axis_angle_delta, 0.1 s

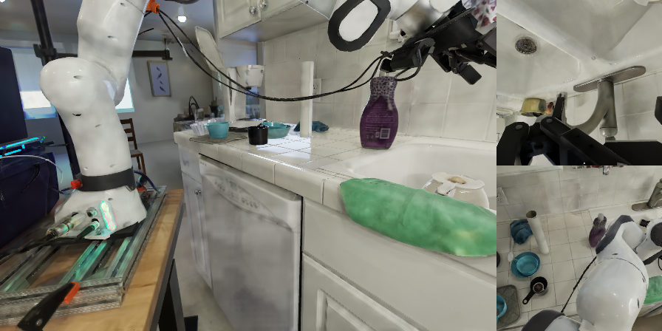R 795 -215 379, 72 -19 -67, 25 97 0, 83. Camera 271 -621 375, 12 95 -28, 99 -14 -4

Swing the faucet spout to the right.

position: 0.2 -0.1 0.0; rotation: 0.60 -0.61 -0.52 0.3; gripper: 8.3
